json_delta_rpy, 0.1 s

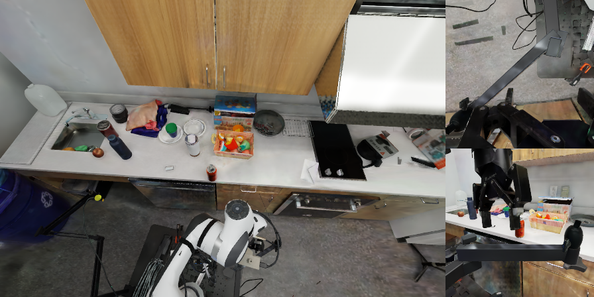R 284 -167 455, -16 -23 -96, -11 97 -21, 88. Camera 188 -96 1340, 49 18 -85, 36 -93 1

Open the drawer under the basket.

{"arm": {"position": {"x": 11.8, "y": 4.2, "z": -5.4}, "rotation": {"roll": 0.9, "pitch": -1.0, "yaw": -1.7}, "grip": 0.54}}
